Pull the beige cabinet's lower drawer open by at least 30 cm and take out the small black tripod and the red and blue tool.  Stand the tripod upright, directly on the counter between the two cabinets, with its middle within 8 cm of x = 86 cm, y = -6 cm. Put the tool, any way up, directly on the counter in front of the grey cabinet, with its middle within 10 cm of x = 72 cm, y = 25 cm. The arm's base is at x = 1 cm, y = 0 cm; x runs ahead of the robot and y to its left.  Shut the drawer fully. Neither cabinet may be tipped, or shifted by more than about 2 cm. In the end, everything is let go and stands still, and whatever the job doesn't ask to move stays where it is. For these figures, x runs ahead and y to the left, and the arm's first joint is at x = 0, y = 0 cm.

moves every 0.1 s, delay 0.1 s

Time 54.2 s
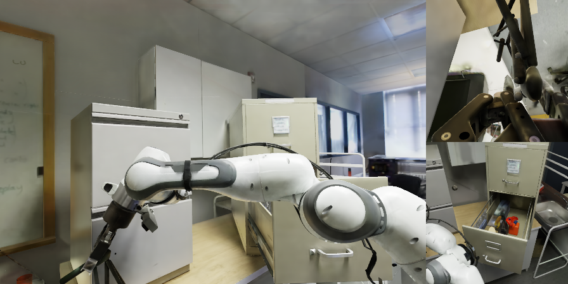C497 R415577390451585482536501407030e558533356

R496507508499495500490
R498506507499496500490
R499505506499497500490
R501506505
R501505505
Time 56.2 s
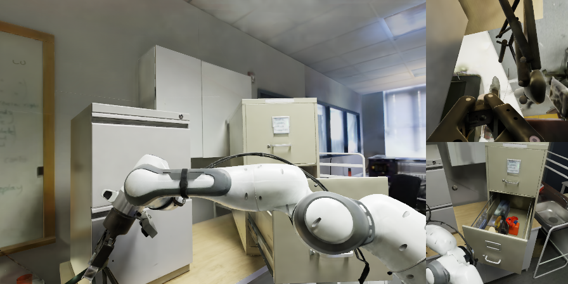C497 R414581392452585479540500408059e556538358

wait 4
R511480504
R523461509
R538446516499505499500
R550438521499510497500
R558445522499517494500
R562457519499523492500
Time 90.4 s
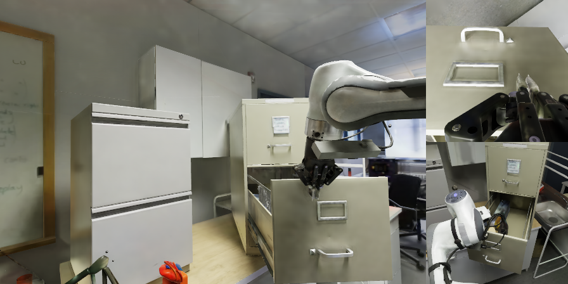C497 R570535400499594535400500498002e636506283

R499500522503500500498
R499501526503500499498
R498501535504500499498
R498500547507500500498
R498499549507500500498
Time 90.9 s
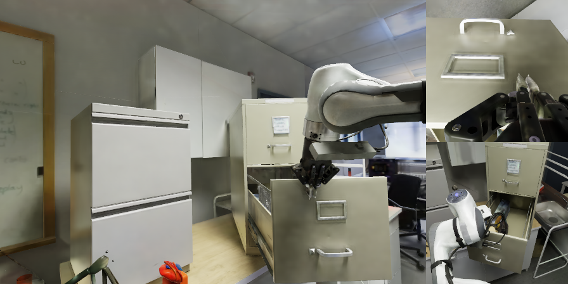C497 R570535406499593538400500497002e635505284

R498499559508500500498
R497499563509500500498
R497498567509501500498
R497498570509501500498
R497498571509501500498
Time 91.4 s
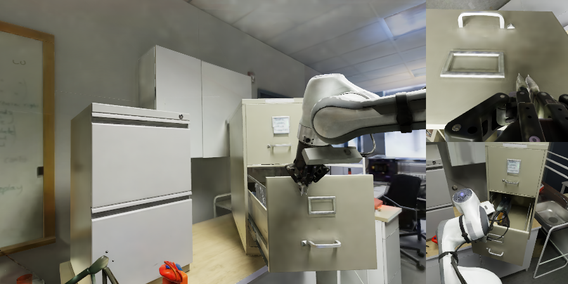C497 R570535421498589546400500497002e631502290

R497497572509500500498
R497497557507500499498
R497497557507500499498
R497496557507501500498
R497496562508501500498
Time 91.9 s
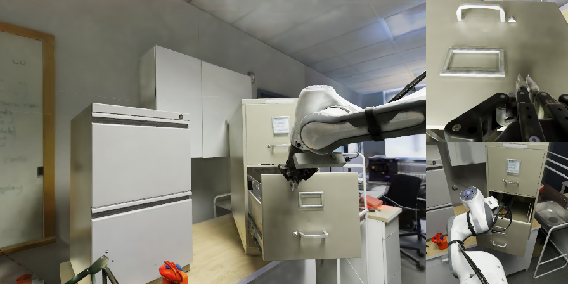C497 R570535438499585553400500497002e626498298

R497496552507500500498
R497496556508500500498
R497495560508500500498
R496495564509501500498
R497495554507501500498
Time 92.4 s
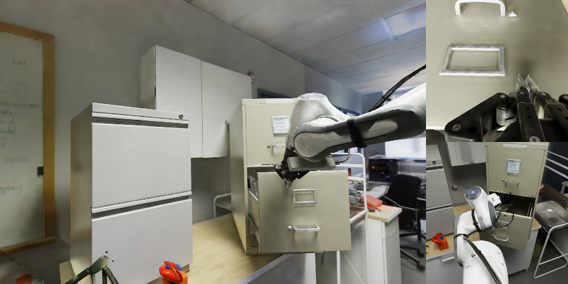C497 R570535452498580560400500497002e622496305

R496494558508501500498
R496494560508501500498
R496494565509501501498
R496494555508501501498
R496493558508501501498
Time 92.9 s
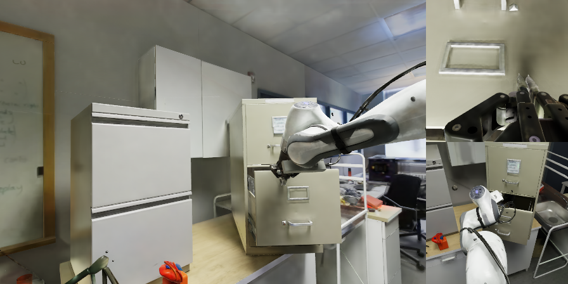C497 R569536466498576566400500497002e618495315

R496493561509501501498
R496493565509501501498
R496493555508501501498
R496492558509501501498
R496492561509501501498
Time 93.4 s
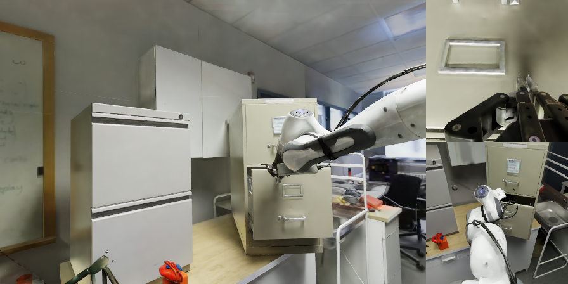C497 R569536480498571571400501496002e614496325

R495492565510502501498
R495492568510502501498
R495491567509502502498
R495491559508502502498
R495491553506502502498
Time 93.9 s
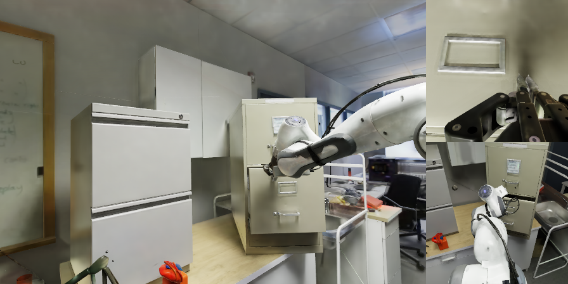C497 R569536496498565576400501496002e610498336

R495491546505502501498
R496491537504501501498
R496491533503501501498
R496491530503501502498
R496491528503500502498
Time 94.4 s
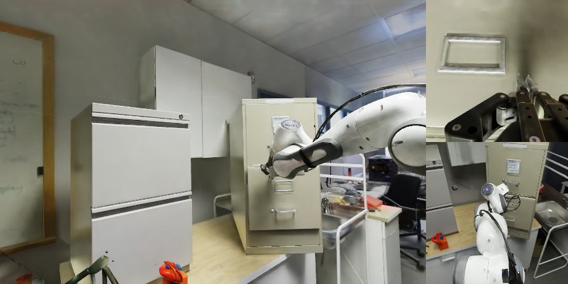C497 R569536504499564577400502497002e608500344

R496491527503500502498
R496491525
R496491525
R496492525
R496492524
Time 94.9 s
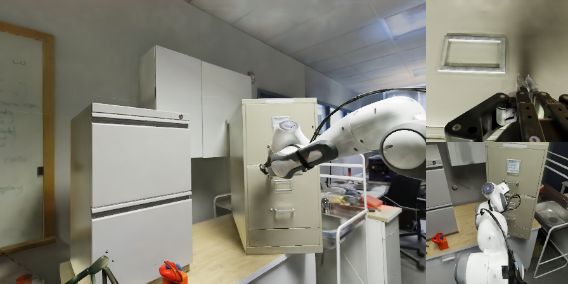C497 R569536508499563578400502497002e607501347

R496492521
R496492518
R496492518
R496492518
R496492518
R496492518
R496492518
R496492518
R496492518
R496492518
R496492518
R496492518
R496492518
R500500500500500500498
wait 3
R497501485500499500498
R493502471
R490503456500497500498
R490502459
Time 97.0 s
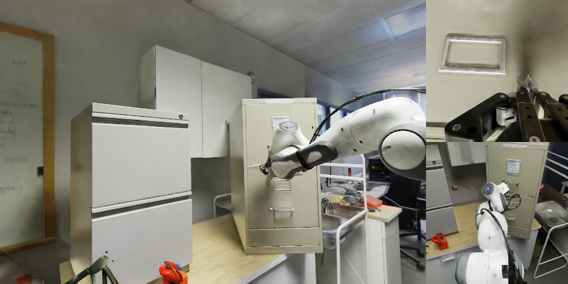C497 R569536507499562578400504495002e607501346

R479502456498495500514
R469503456498492499505
R460505456498488498500
R467505464498490499494
R467506465498489499505
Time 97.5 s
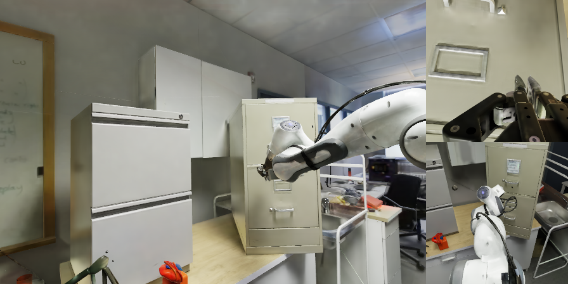C497 R560537495493563577401507486007e609498338

R465506464498488499505
R459506461497486498505
R466505466497489499500
R465504465497488499506
R464504464497487499506
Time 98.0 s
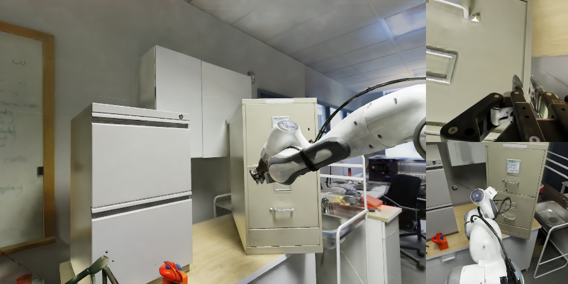C497 R549539487485564575405511472012e609497334

R460505461497485498505
R467504467498489499500
R466504466498489499505
R464505465497488499505
R460505461497485499505
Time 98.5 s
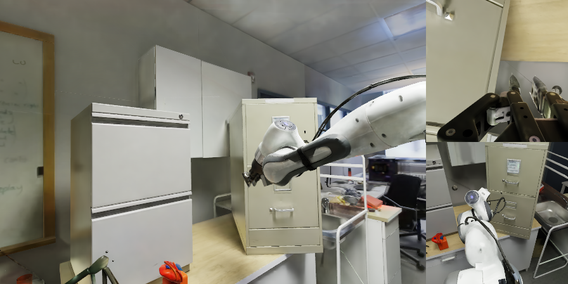C497 R537540478477566572411515457023e609497331

R468504467497488500500
R467503466497488499505
R465504465497488498505
R460505461497486498500
R468504467497489499500
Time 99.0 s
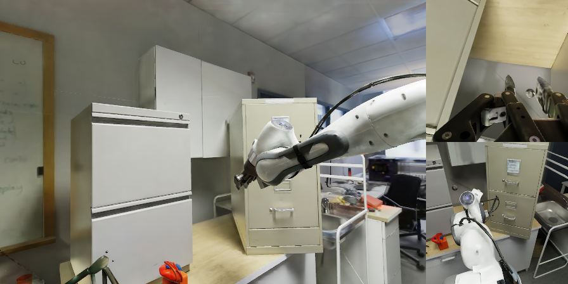C497 R525541470468568567420518443028e608496329

R467505465497488498506
R467505464496488498506
R462505460496486497500
R469504466496489498500
R468504465496488498505
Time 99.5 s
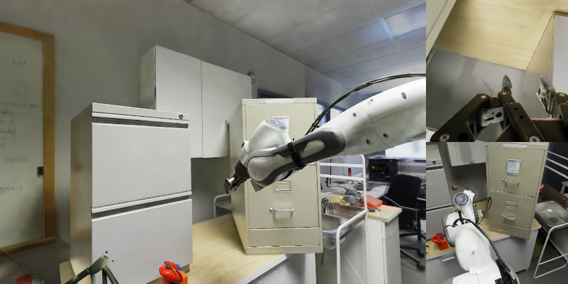C497 R513543461461569561430521432035e607496328

R466505464496488497505
R461506461495486497500
R468504467495489498500
R466504467495488497505
R464503467496487497505
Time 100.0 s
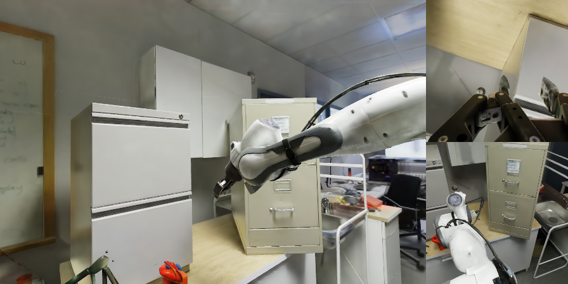C497 R503545451456572554442523422040e606496327

R458503464496485497500
R464503471496489498500
R462504471495488497505
R460504471495487497505
R455504467495485497505
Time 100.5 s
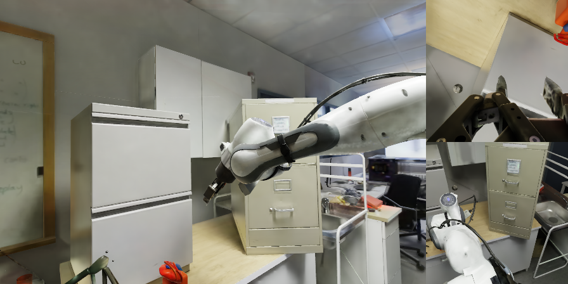C497 R492546442452574547455525414050e605497328

R462503473495489498500
R460503472495488498506
R459504470495487497506
R454504466495485496505
R461502472495488498500
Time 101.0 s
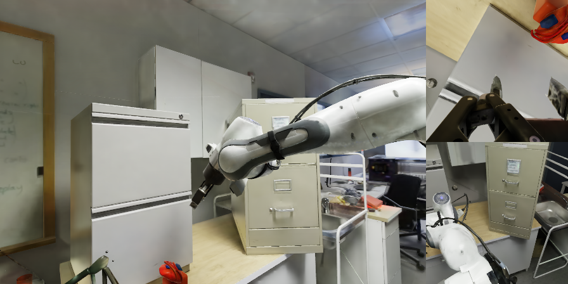C497 R480548433449577538470526408056e601497330

R460502471495488498505
R459503470495487497505
R454504466495485496505
R461502471495488498500
R460502470495488498505
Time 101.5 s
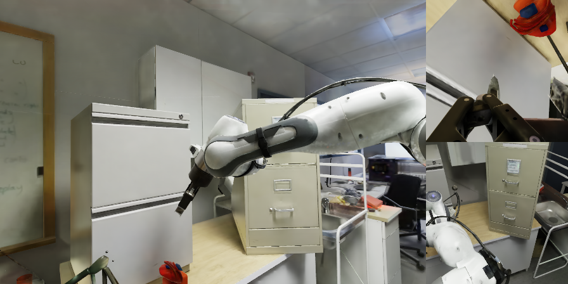C497 R468550425448580529486526404061e596499333

R459503469495487497505
R454503464495485496500
R461501470495488498500
R460502469495487498506
R459503468495486497506
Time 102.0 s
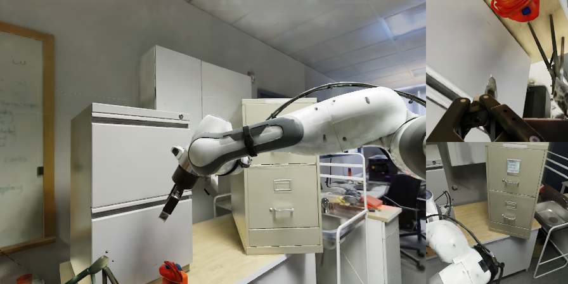C497 R457551417448583521501525403067e590502337

R455503464495484496505
R462501470495488497500
R460501469495488497505
R459502469496487497505
R457502467496486496505
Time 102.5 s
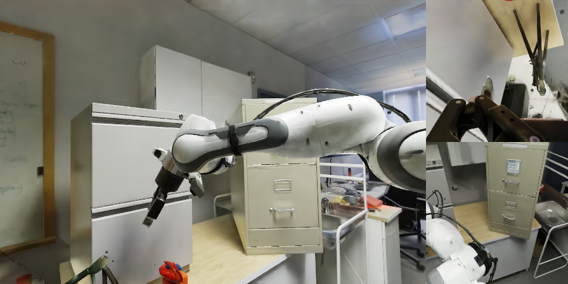C497 R446553408449585511517522404078e583506341

R463502472497488497500
R466502475497489497505
R470501478497491497505
R473500479497491497505
R475500480498492497500
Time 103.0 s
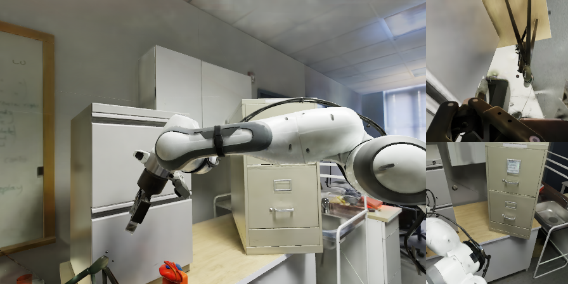C497 R436554401451587503530520407083e575511345

R478500482498493497500
R481500483498495498500
R483499484498496498500
R485499484498496498500
R486499484498496498500
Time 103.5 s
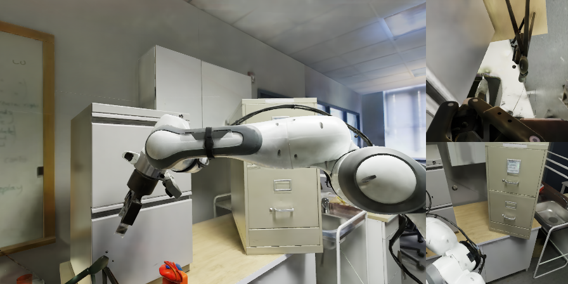C497 R431555398452588500536519409083e570515347

R486499484498495498500
R489500485498496498500
R491500487498497498500
R493499489
R494499489
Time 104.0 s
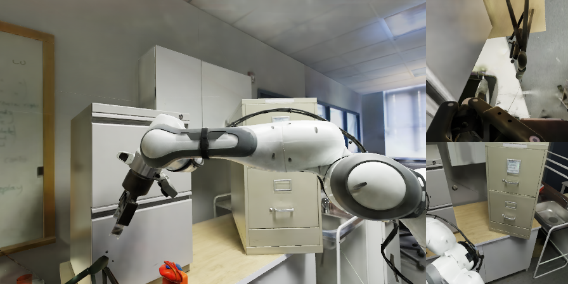C497 R429555397453588498539518410083e567518348

R495499489
R495499488
R496499489
R497499493
R498500497
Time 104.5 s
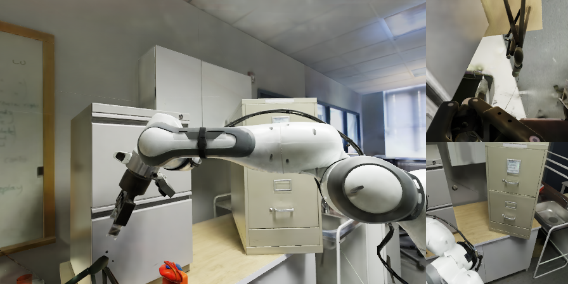C497 R428554394454589496541517410083e566519348

hold
hold
hold
hold
hold
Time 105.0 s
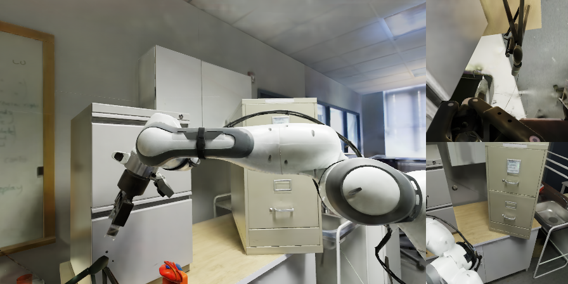C497 R427555394454589496540517410083e565520348

hold
R495513500496500501489
R489527500491500501489
R484537501488500502490
R478543501486500503491
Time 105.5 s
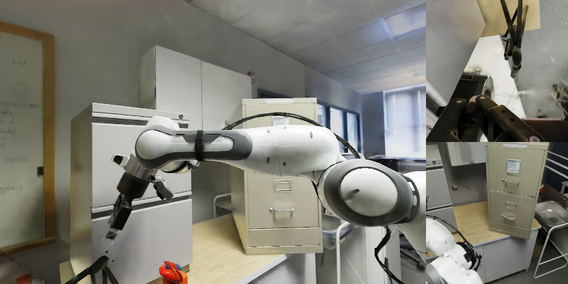C497 R426560393455589493540512409072e564522350

R476541501486500504491
R475534501487499505491
R476526499490499505500
R479519498493499505500
R481513496496499505500
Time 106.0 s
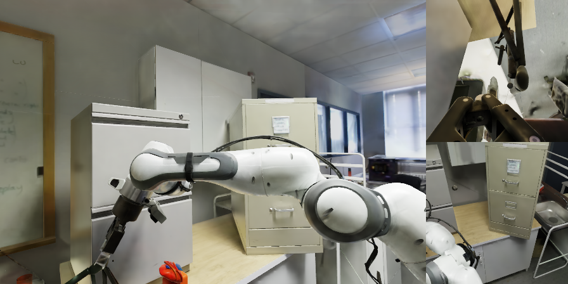C497 R420575394455587482539501408063e558531354

R485507496497499505500
R486505495498499505500
R487504495498499504500
R488504495499499504500
R488505496499499504500
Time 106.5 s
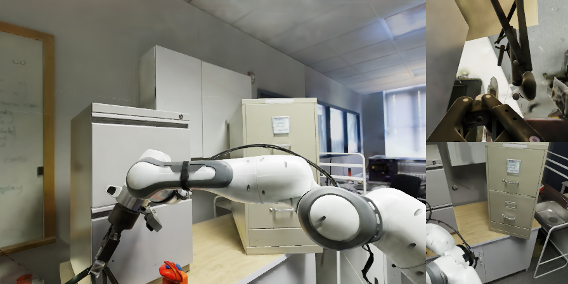C497 R417579393454587480539500408063e556535355

R488506496499499504500
R488506497499499503500
R490504498499499503500
R491502499499499503500
R493500499499499503500
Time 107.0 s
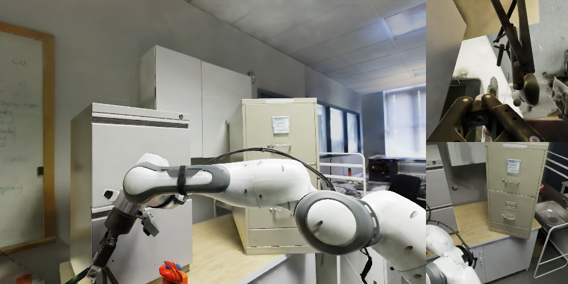C497 R416582392454586480539499408063e555536355

R494498499500499503500
R494498499500499503500
R495498499500499503460
R495498499500499503460
R497499499500499502460
